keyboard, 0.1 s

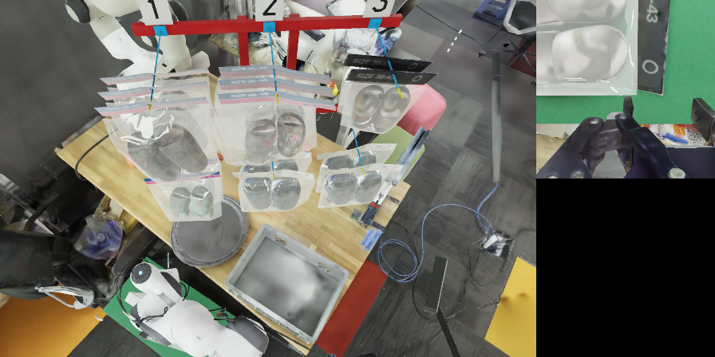R -409 1447 302, -4 100 3, -86 -4 51, 58. Camera 1439, 1 86 50, 100 -1 0

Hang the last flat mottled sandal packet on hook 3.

> f9 k1 x1
